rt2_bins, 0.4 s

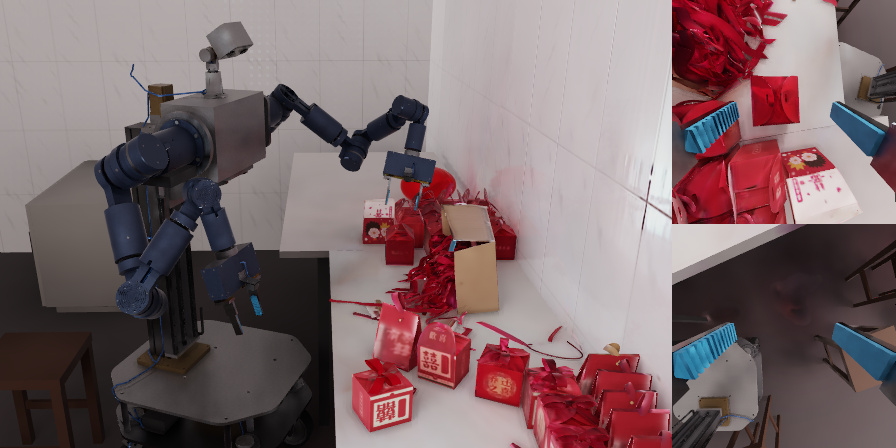R 309 -437 136, 29 -1 -96, -1 -100 1, 91. L 463 348 189, -7 -43 -90, -95 -24 19, 92. Camera 954 -1615 854, -32 88 -34, 94 34 0

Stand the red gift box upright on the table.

0 128 128 128 128 128 128 1 135 118 103 122 133 116 1
